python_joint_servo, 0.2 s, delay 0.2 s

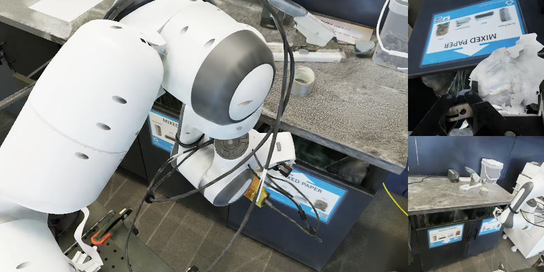R joints -7 46 3 -133 0 218 -5, 604 -36 -57, 61 -2 -79, 3 100 -1, 59. Camera 50 -275 726, 47 44 -76, 68 -73 0
arm.servo_j([-0.123, 0.807, 0.055, -2.323, 0.001, 3.811, -0.084])
arm.gripper.move(0.059)

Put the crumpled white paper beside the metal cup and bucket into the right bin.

arm.servo_j([-0.091, 1.045, 0.057, -2.118, 0.020, 3.948, -0.079])
arm.gripper.move(0.021)
